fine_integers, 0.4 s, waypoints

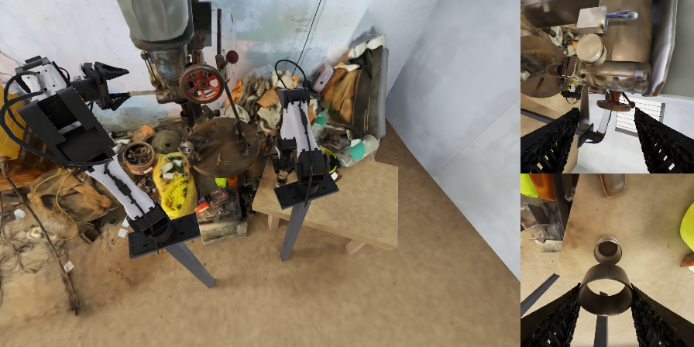R 284 -300 146, -2 1 -100, -16 -99 0, 60. L 387 218 752, 41 -86 -31, 11 -29 95, 74. Camera -341 49 1240, 51 -18 -84, -33 -94 0
28448,-29984,14551,-31259,2554,249,6010,38653,21829,75229,18539,3935,3244,7390

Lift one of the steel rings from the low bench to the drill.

30073,-27173,20807,-30598,2494,-2468,1969,35399,23166,74069,18926,4601,3230,8099
